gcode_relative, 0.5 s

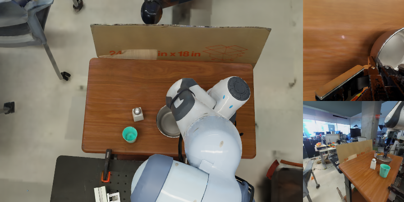R 492 -113 42, -5 27 -96, -17 95 28, 5. Camera 185 -20 1291, 28 3 -96, 12 -99 0

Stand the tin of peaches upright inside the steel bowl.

G91 G1 X-0.1 Y-0.2 Z-0.2 A-0.3 B0.1 C-0.1 S28.1
